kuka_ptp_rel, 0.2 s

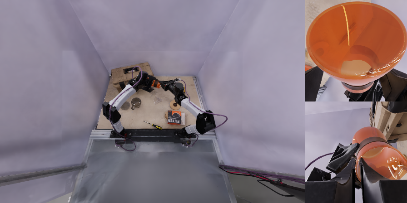R joints 23 81 53 26 -12 92, 393 -59 311, 81 58 -4, -6 2 -100, 6. L joints -34 100 99 -40 1 -95, 392 -5 280, 62 -44 -65, 59 -29 75, 86. Camera -162 16 961, 48 -1 -88, 0 -100 1

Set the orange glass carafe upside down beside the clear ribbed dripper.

R: GRIP(0.0)
L: PTP_REL {A1 -0.21, A2 0.81, A3 1.09, A4 0.12, A5 -0.16, A6 0.18}
L: GRIP(87.3)
